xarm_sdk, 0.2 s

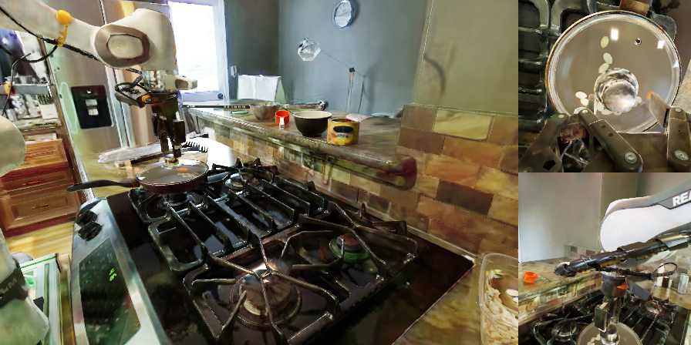R 394 223 154, 0 1 -100, -17 99 1, 68. Camera 177 -539 384, 52 77 -36, 83 -56 -2
arm.set_servo_cartesian([394.4, 222.6, 154.4, 179.2, -0.1, -170.5])
arm.set_gripper_position(648)

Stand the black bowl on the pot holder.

arm.set_servo_cartesian([434.2, 208.0, 212.1, 181.3, 1.6, -167.0])
arm.set_gripper_position(383)
